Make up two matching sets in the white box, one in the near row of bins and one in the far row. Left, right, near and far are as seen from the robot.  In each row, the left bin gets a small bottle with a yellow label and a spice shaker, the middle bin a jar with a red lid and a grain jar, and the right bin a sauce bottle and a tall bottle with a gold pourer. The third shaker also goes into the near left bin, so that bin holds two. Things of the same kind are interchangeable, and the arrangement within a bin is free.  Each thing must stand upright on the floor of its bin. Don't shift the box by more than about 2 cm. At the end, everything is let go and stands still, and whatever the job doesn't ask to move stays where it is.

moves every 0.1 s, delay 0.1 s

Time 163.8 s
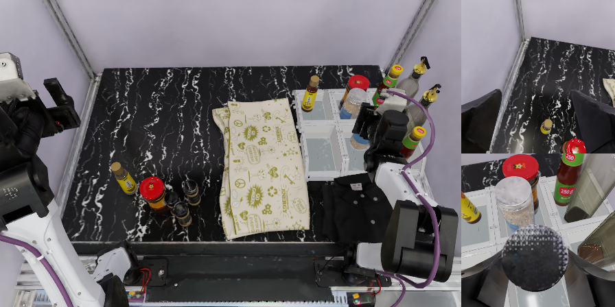C560 R598700396520529593598500479060 L406626352478520596598500522087

R505508509503500499490
R504508508
R504512507
R504517506
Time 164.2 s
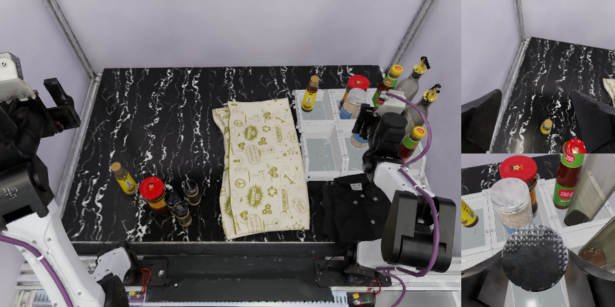C560 R599702398520526594598500479060 L406626352478520596598500522087

R504517504
R504515504
R504513504
R504513505
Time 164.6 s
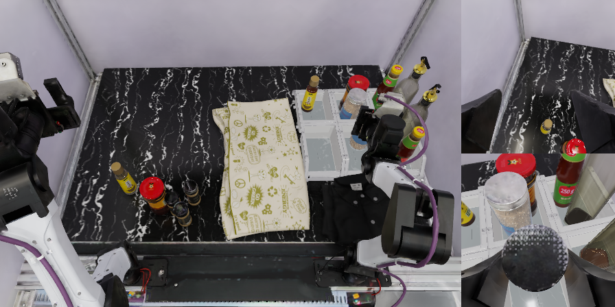C560 R600705399520526594598500479060 L406626352478520596598500522087

R504512504
R503510502
R502508501
R502507501
